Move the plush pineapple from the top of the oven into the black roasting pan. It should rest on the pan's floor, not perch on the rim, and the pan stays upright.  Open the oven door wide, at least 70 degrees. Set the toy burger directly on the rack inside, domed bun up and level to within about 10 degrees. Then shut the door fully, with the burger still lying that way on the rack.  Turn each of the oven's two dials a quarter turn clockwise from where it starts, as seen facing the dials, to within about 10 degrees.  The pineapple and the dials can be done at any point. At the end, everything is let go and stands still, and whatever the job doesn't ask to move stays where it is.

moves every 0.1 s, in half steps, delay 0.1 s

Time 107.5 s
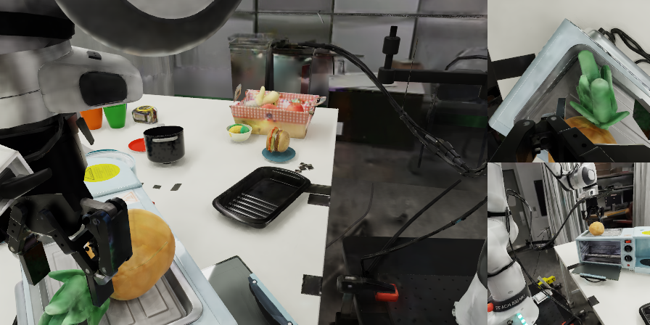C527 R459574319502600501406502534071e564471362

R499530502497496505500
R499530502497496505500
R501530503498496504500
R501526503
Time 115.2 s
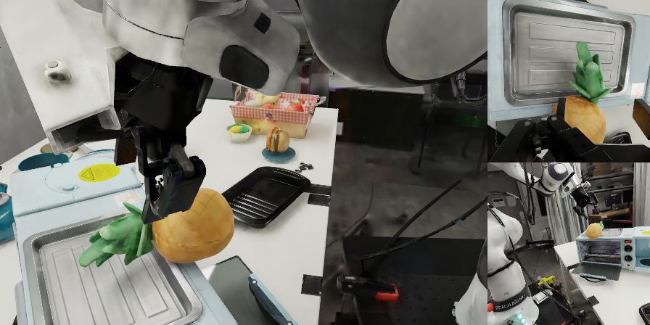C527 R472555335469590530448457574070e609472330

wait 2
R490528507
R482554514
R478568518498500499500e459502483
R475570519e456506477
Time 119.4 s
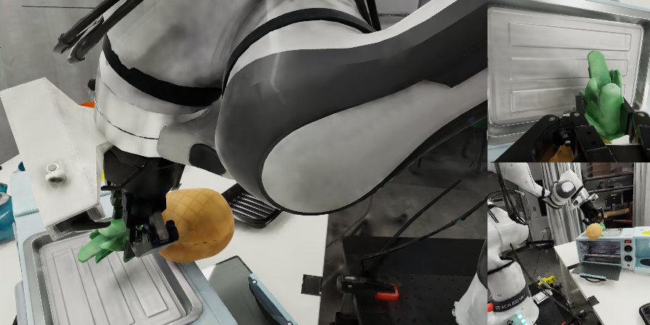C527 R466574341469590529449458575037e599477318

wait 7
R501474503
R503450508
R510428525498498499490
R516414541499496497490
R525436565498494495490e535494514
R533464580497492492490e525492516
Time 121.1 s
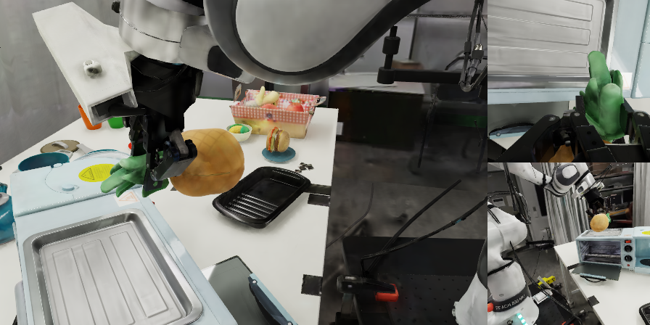C527 R469562357472593525444463574036e602474323

R545522583492490489490
R545522583490490489490
R544522580492490489490
R544522580490490489490
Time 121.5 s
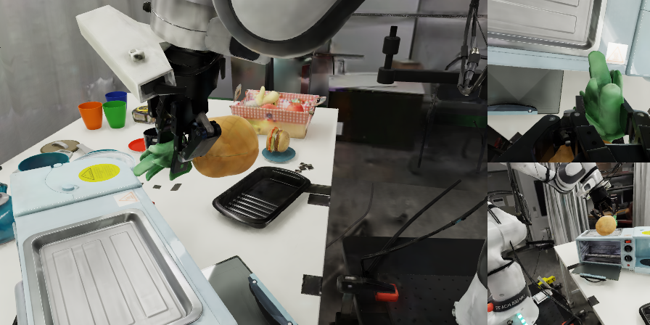C527 R475564373476595521439469573036e601472328

R544524580491490487490
R542522579493490488490
R541522583493490488490
R543522588493490488490
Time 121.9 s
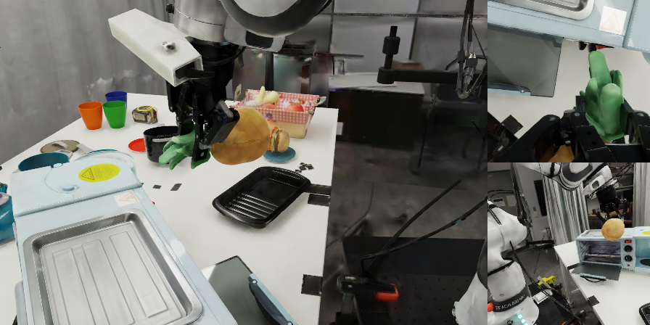C527 R479566383480597516435475572036e600470333

R542522590493490486490
R543522593493490486490
R543522593495488487490
R539520591495488487490
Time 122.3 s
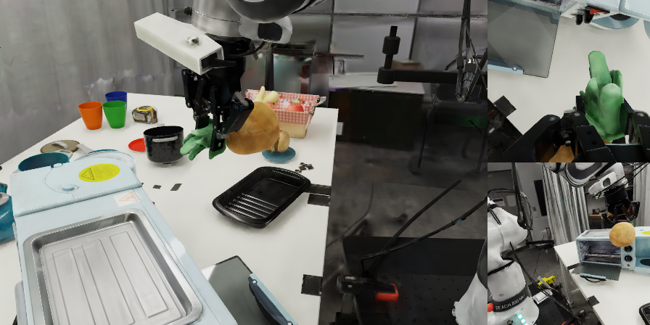C527 R485569398484598511431481570036e596467339

R539518591493488486490
R536516592494490484490
R533514590493490486490
R533514590493488486490
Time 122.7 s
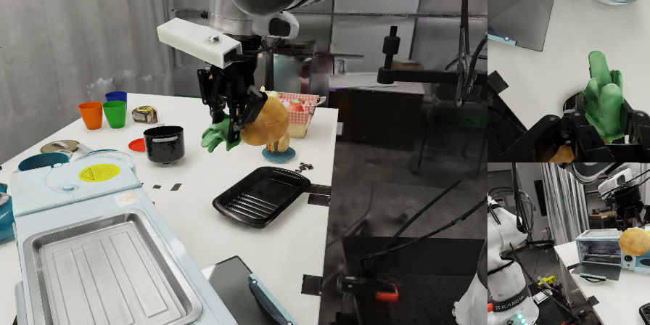C527 R490572411489599507427487567036e592466346

R533516590492488485490
R533516586492488485490
R523512564494492489490
R519510553494492489490
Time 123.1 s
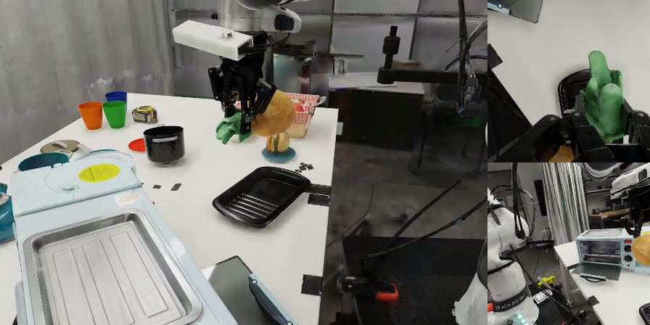C527 R494573422493600504424492565036e589465353

R518508546496492489490
R518506542496492489490
R519506540497494492490
R519506535497494492490
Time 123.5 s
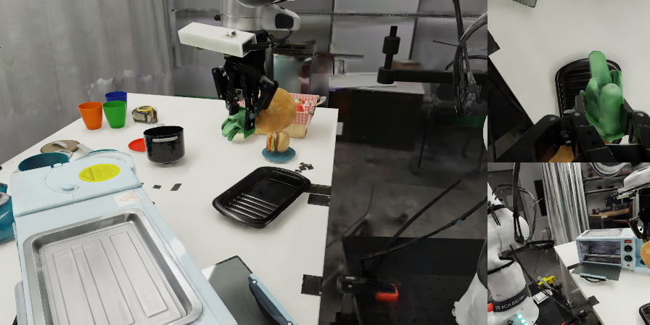C527 R496575429495600502423495563036e586465358

R517506530499494493490
R517504526499494493490
R516504523499494493490
R518502524499496493490
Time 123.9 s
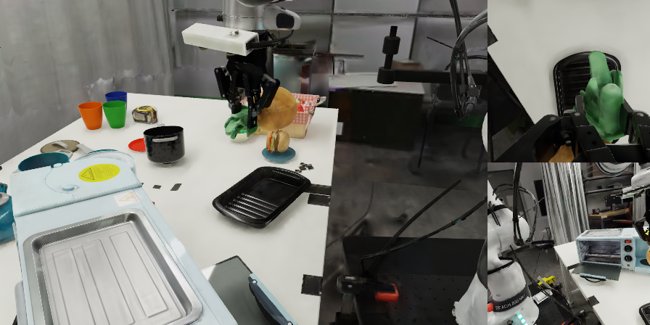C527 R497575433496600501422497562036e585465361

R518502524499496493490
R516502518499496493490
R514502513499496493490
R512502508501496494490
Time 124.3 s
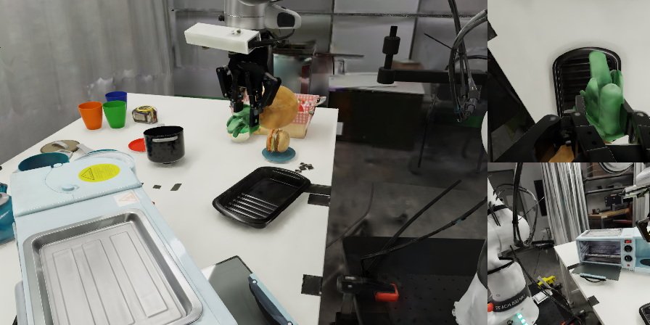C527 R498575435497600500422498562036e585465363

R510502507501496494490
R511502505501496494490
R511500505501498494490
R509500504
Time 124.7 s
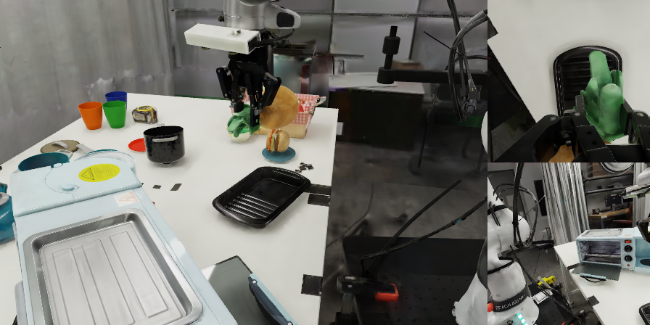C527 R498576435499600500421499561036e585465364

R507500503
R504500502
hold
hold
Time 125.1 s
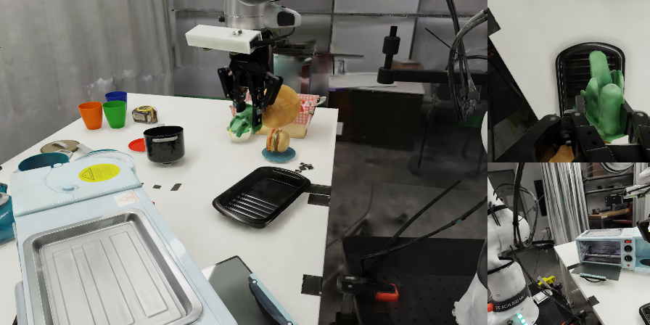C527 R499576436500600500421500561036e584465364

hold
R502528510500498500490
R504556520
R505578527499496502490
R504596533501496503490
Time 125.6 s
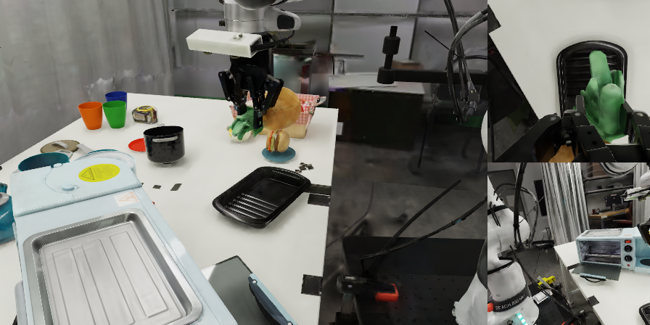C527 R500578437501600500420501560036e584465367

R506604534501494503490
R506600529501494503490
R505600527500494504490
R503598526502494505490
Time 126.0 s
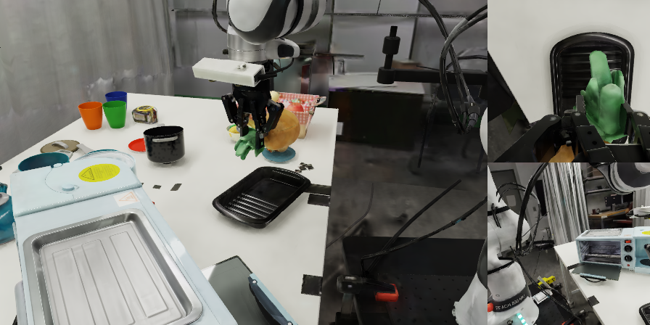C527 R501594443502600499418502558035e579468378

R503586521503494504490
R503588517503496504490
R501590512
R498572508
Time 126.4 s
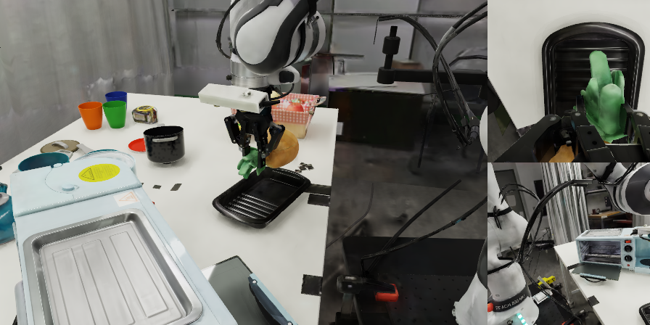C527 R502605446502600499417502555035e577471387

R497570501
R496562498
R493556497503502504490
R492540494
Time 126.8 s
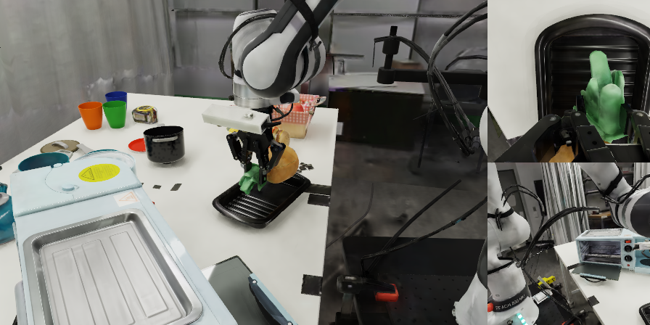C527 R503615447502600499416502554035e574474394

R490534493
R489528495503502504490
R489526495505502504490
R488524497505502504490e481508502
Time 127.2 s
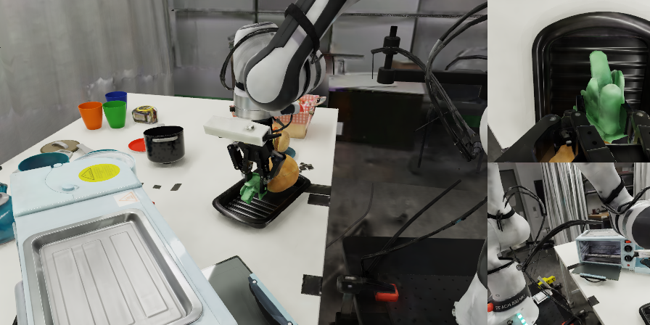C527 R503621447502600498416503554035e573476398

R489522495503504504490e481508502
R487522494
R486520493502504505490
R487518494502504505490
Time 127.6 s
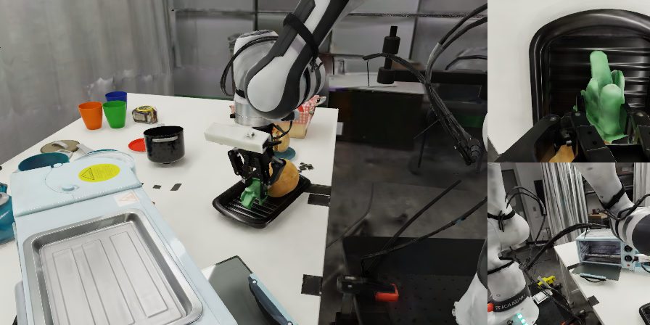C527 R503624447502600499416503554035e571478399

R489512495502504505490
R489506495503504504490
R488502497
R486500496505502504490
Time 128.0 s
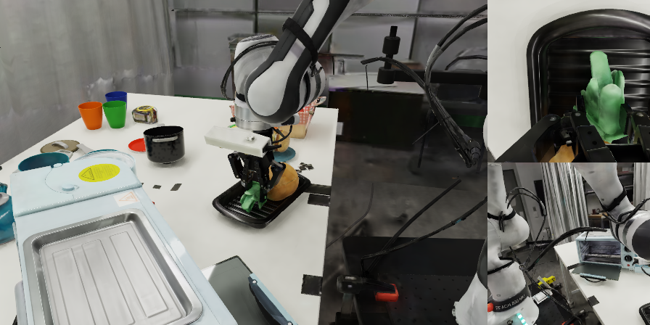C527 R503626447502600498416502554035e570479400

R489500495
R492500494
R498502495
R503502495
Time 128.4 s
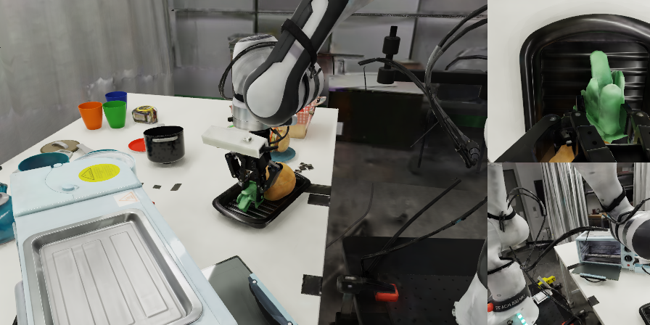C527 R501626447500600500416500555035e570479400

R506502496
R506500496
R505498498
R503496499
